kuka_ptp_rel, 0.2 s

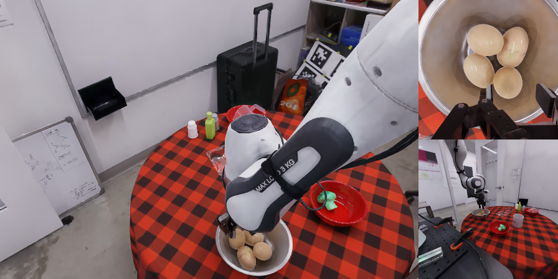R joints 31 43 -14 -113 23 155 11, 572 173 100, 1 1 -100, 17 99 1, 56. Camera 302 505 750, 58 -51 -63, -69 -72 -4

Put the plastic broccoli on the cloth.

PTP_REL {A1 0.42, A2 -3.56, A3 -1.57, A4 -2.59, A5 -0.42, A6 -1.45, A7 -0.44}
GRIP(55.9)
